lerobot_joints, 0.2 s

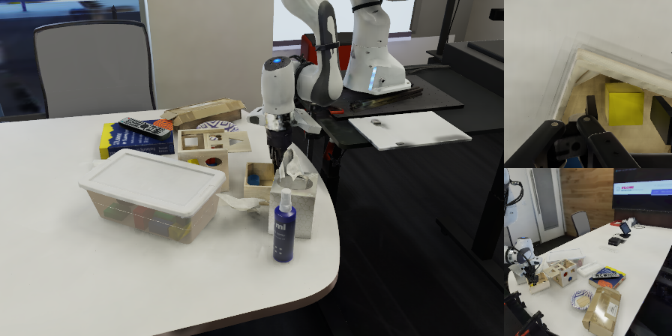R joints 29 45 3 -135 -1 177 29, 365 255 47, -7 2 -100, -3 100 2, 49. Camera 746 1370 786, -22 -83 -52, -97 25 1
{"j1.pos": 29.5, "j2.pos": 45.2, "j3.pos": 3.2, "j4.pos": -134.6, "j5.pos": -0.7, "j6.pos": 177.1, "j7.pos": 29.5, "grip.pos": 55}

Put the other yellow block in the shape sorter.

{"j1.pos": 28.8, "j2.pos": 48.4, "j3.pos": 3.4, "j4.pos": -132.3, "j5.pos": -1.5, "j6.pos": 178.2, "j7.pos": 28.1, "grip.pos": 55}
